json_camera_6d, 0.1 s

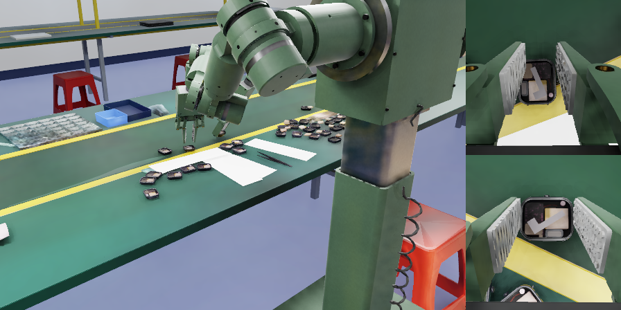R -48 -91 1605, -47 70 53, 41 -36 84, 43. L -151 -60 1524, -11 67 73, 96 -11 25, 26. Camera 584, 0 -92 -39
{"right": {"position": [-0.048, -0.091, 1.605], "rotation": [-0.779, -0.616, 0.116, 0.410, -0.362, 0.837], "gripper": 0.043}, "left": {"position": [-0.151, -0.060, 1.524], "rotation": [-0.254, -0.730, 0.634, 0.961, -0.114, 0.254], "gripper": 0.026}}

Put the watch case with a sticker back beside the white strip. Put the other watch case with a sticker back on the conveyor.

{"right": {"position": [-0.048, -0.091, 1.605], "rotation": [-0.779, -0.616, 0.116, 0.410, -0.362, 0.837], "gripper": 0.035}, "left": {"position": [-0.151, -0.060, 1.524], "rotation": [-0.254, -0.730, 0.634, 0.961, -0.114, 0.254], "gripper": 0.031}}
